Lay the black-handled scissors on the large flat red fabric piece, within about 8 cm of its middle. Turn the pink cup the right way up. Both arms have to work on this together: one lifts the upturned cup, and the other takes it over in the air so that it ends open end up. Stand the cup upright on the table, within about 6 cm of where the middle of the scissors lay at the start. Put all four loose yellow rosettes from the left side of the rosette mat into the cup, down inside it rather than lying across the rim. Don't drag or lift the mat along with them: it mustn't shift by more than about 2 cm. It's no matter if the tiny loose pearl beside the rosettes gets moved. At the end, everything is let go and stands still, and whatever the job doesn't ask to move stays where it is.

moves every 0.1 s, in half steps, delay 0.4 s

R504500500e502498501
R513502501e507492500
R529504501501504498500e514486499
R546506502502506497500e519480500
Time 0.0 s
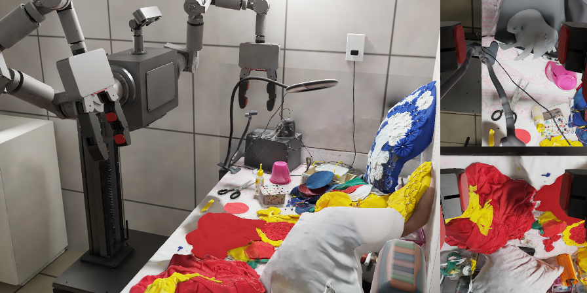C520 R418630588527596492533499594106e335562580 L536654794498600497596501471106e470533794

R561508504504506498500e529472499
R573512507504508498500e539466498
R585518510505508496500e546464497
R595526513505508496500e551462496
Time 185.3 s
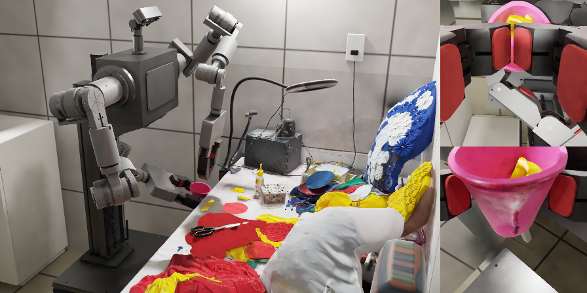C520 R473740733571552548541525412056e421676618 L478715732484598508466502406005e506564777

hold
hold
L500500500500500500507
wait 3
L515500490e501504498
L556502466498500496500e508516495
L606504447495500492500e514528492
L635504451495500492500e516534493
L632502467498500492500e514534492
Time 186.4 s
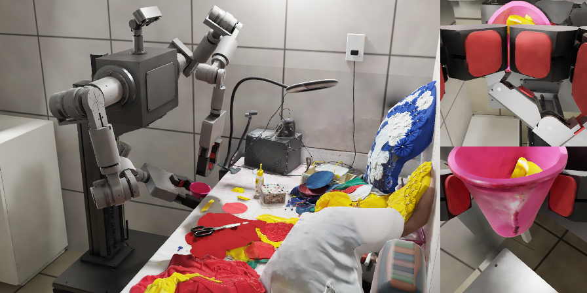C520 R473740733571552548541525412056e421676618 L478715732484598507466502406001e507565777

L590502487e509524494
L536502498e504510498
L504500500
hold
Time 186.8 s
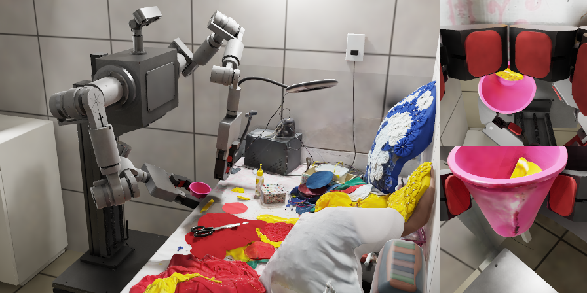C520 R473740733571552548541525412056e421676618 L501715722489599504466500406001e509569776

hold
hold
L505510499
L512518496
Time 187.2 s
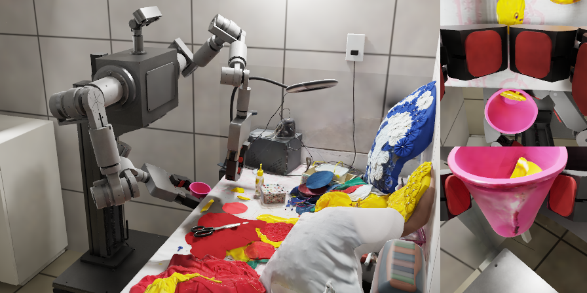C520 R473740733571552548541525412056e421676618 L509716720491599504466501406001e510572775

L512520496
L513518498
L511516497
L511514497
L508512498e513522506
L505512499e515522507
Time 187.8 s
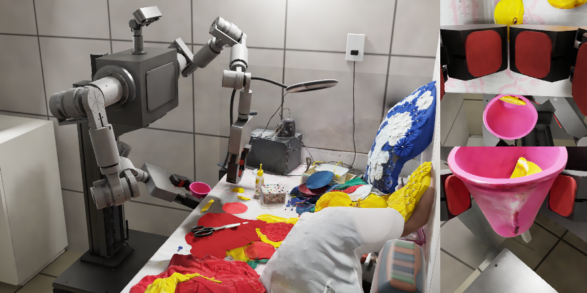C520 R473740733571552548541525412056e421676618 L510719720490599504466500406001e511575774

L505512499
L504510500
L503510499
L504510498
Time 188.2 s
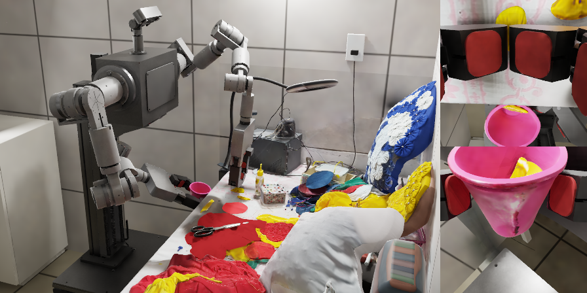C520 R473740733571552548541525412056e421676618 L512722720490599504465501406001e512579774

L503506499
L502504501
L502506501e509512505
L501508498e509514505
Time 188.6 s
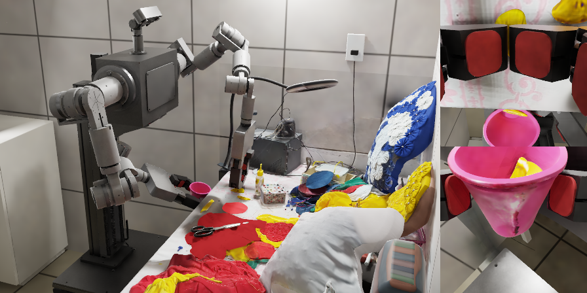C520 R473740733571552548541525412056e421676618 L513724719490599504466501406001e513581774

L500506500
L502504501
L500506500
L500504500
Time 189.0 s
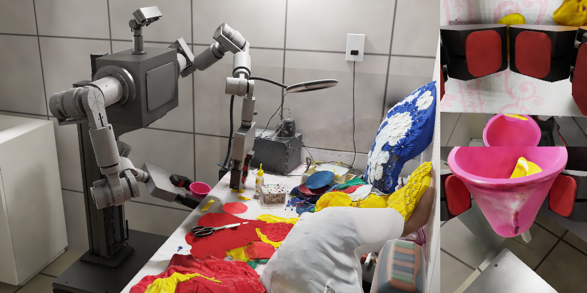C520 R473740733571552548541525412056e421676618 L513725719490599504465501406001e514583774

L500504500
L500504500
L501506498
L500506500
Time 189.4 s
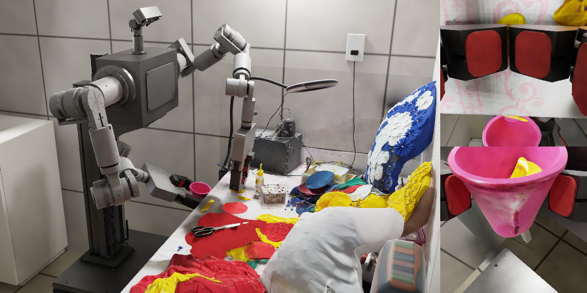C520 R473740733571552548541525412056e421676618 L513726719490599505466501406001e514584774

L502504501
L502504501
L500506500
L500506500e507512504
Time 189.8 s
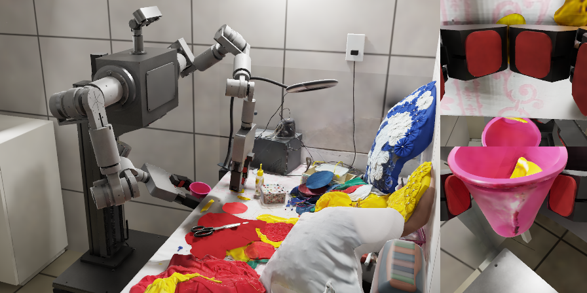C520 R473740733571552548541525412056e421676618 L513727719490599504466501406001e514585774

Le506510506
hold
hold
hold
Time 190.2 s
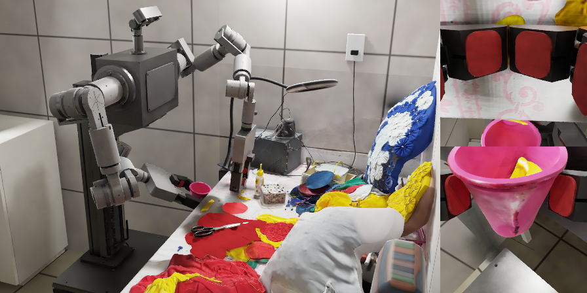C520 R473740733571552548541525412056e421676618 L513728719490599504466501406001e515585774

hold
L500502500
hold
hold
hold
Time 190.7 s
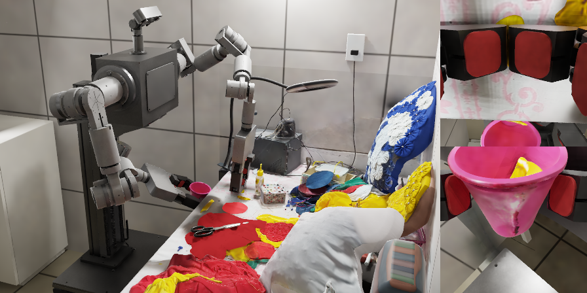C520 R473740733571552548541525412056e421676618 L513728719490599504466501406001e515586774

hold
L490500501
L481500505
L477500507502500501500
L474500508
L475500506501500503500
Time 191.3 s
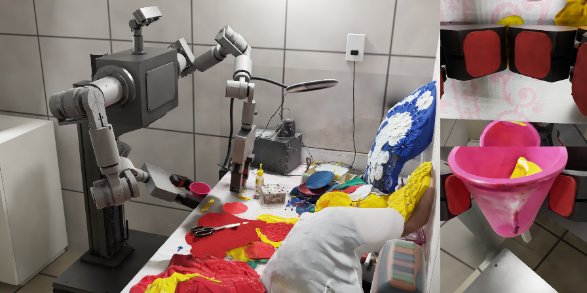C520 R473740733571552548541525412056e421676618 L513728719490599504466501406001e515586774

L475500506
L475500506501500503500
L475500506
L477500507502500504500
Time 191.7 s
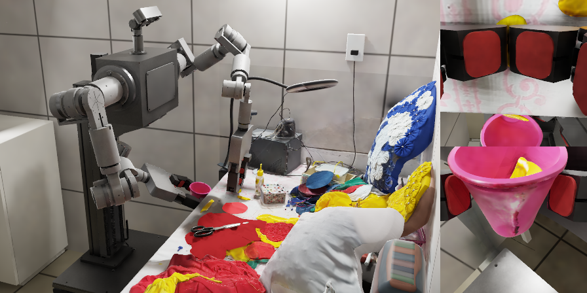C520 R473740733571552548541525412056e421676618 L510728720490599505466501406000e515585774

L477500507
L474500508
L475500506501500503500
L475500506
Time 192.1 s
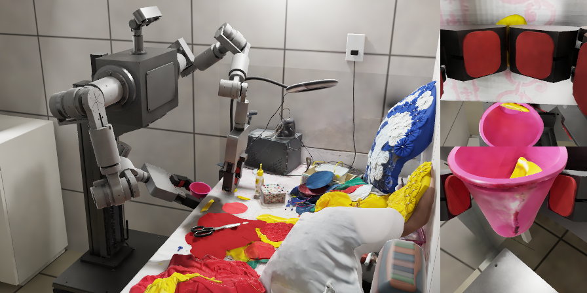C520 R473740733571552548541525412056e421676618 L505728722488599505466501406000e515583775

L475500506
L475500506501498503500
L477500507
L476500509
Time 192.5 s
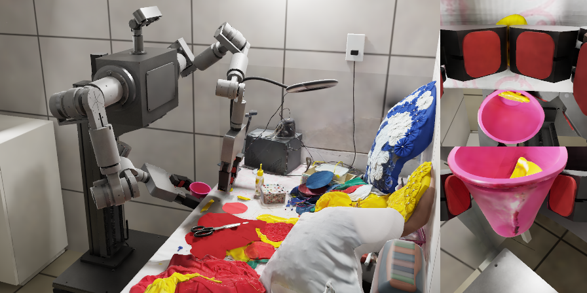C520 R473740733571552548541525412056e421676618 L501728723487599506465501406000e514583775

L474500508502500501500
L475500506
L477500507
L476500509
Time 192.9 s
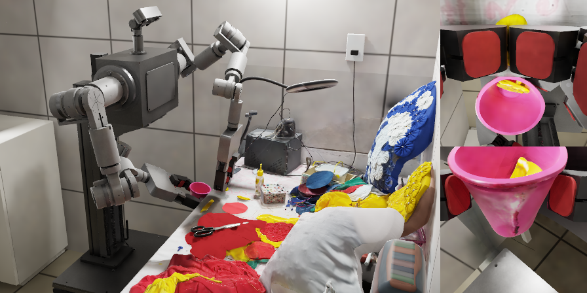C520 R473740733571552548541525412056e421676618 L496728724486599506466501406000e514582775

L476500509
L477500507
L477500507
L476500509
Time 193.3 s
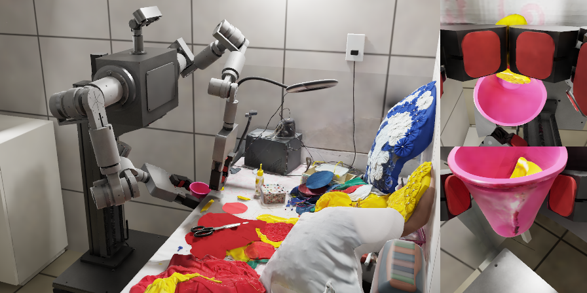C520 R473740733571552548541525412056e421676618 L491728726486599507466502406000e513580774

L476500509
L477500507
L477502507
L477502507
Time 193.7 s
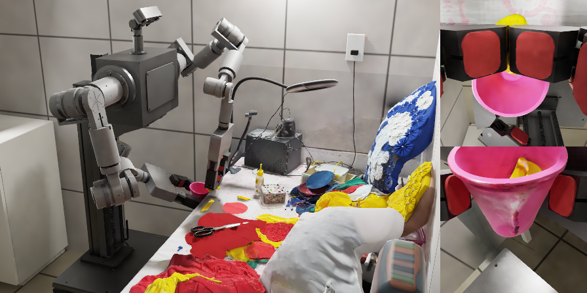C520 R473740733571552548541525412056e421676618 L487728727485599507466502406000e512578774

L477502507
L479502508
L479502508
L488488504
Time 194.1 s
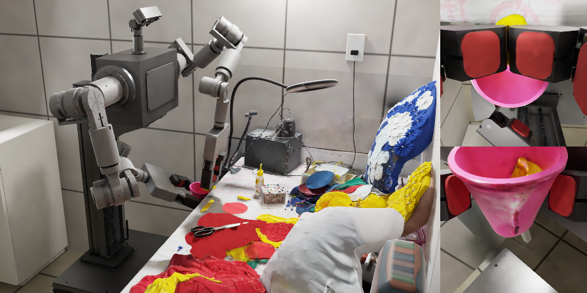C520 R473740733571552548541525412056e421676618 L482728729486599507466502406000e511576774

L497476501
L501472498
L500470500
L501470498
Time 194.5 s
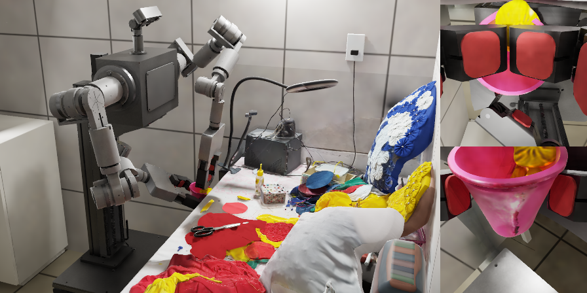C520 R473740733571552548541525412056e421676618 L477729731485599507466502406000e510575773

L501472498
L502472501e486472503
L502470501e482468503
L502472497
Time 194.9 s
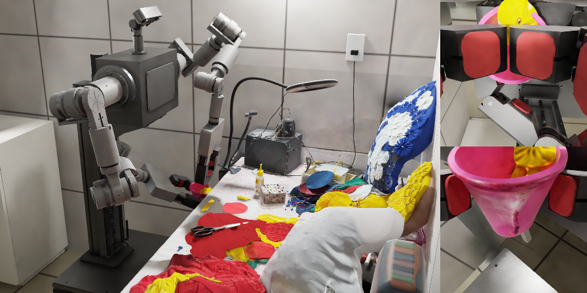C520 R473740733571552548541525412056e421676618 L477723731485599507466502406000e509572775

L500486500
L499496502
L500498500499500502514
L500500500499500502512
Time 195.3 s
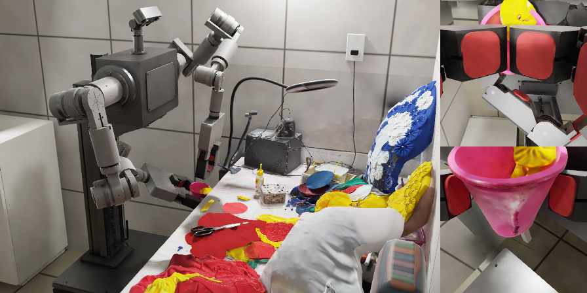C520 R473740733571552548541525412056e421676618 L477717731485599507466502406000e508567776

L500500500502500501508e494496494
L500500500502500501506e492496493
L498500499500500500509
L500500500500500500510
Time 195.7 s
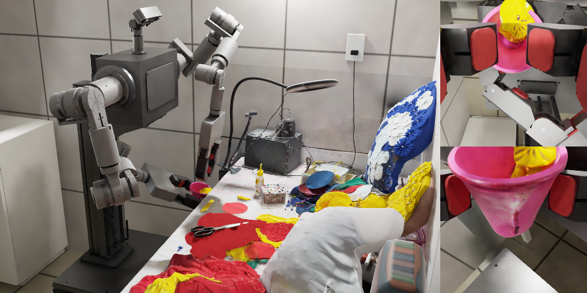C520 R473740733571552548541525412056e421676618 L478716730485599507466501406013e507566777

L500500500500500500508
hold
hold
hold
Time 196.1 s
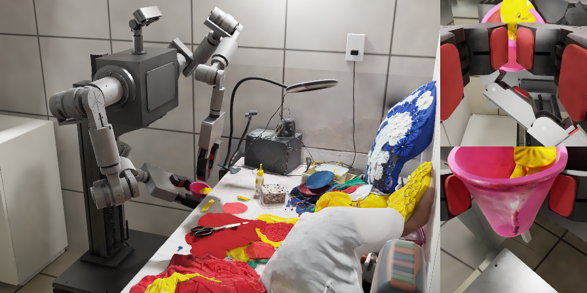C520 R473740733571552548541525412056e421676618 L477716731484598508466502406016e507566776

hold
hold
hold
L500500500500500500508
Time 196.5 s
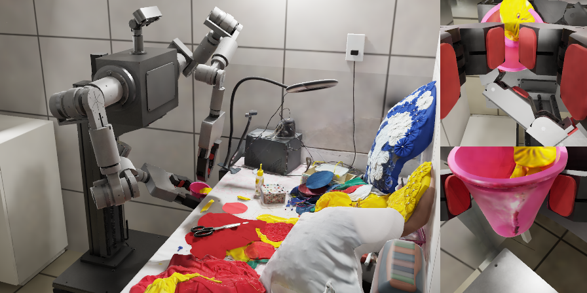C520 R473740733571552548541525412056e421676618 L477716730484598507466502406015e507566776

L502500501500500500509
L500500500500500500509
L500500500500500500506
hold
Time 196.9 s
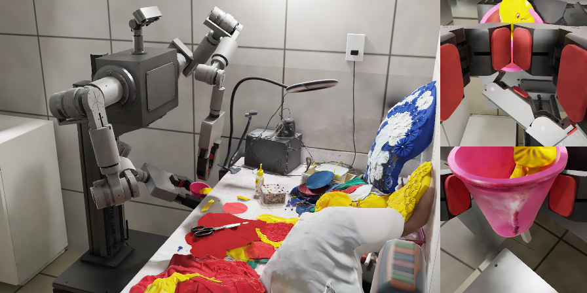C520 R473740733571552548541525412056e421676618 L477716730484598507466502406005e507566776

hold
hold
hold
hold
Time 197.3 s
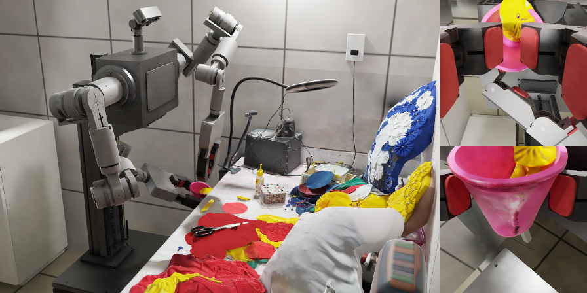C520 R473740733571552548541525412056e421676618 L477716730484598507466502406019e507566776

hold
L500500500500500500507
L500500500500500500509
L500500500500500500509
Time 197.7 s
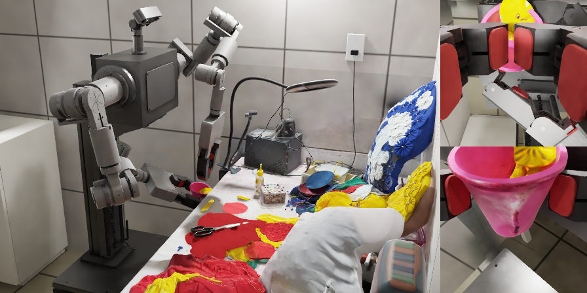C520 R473740733571552548541525412056e421676618 L477716730484598507466502406007e507566776

L499500502500500500509
L500500500500500500496
hold
hold
